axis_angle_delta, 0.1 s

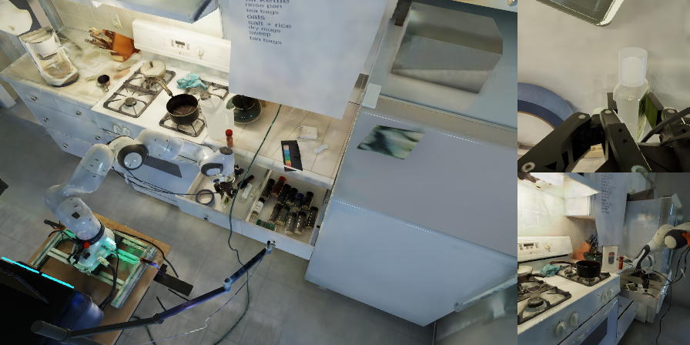R 490 -437 33, -23 -2 -97, -1 -100 2, 33. Camera -294 -975 1638, 52 22 -82, 39 -92 0

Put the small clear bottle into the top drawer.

position: -0.6 0.1 -0.8; rotation: 0.86 0.30 -0.41 1.2; gripper: 5.2
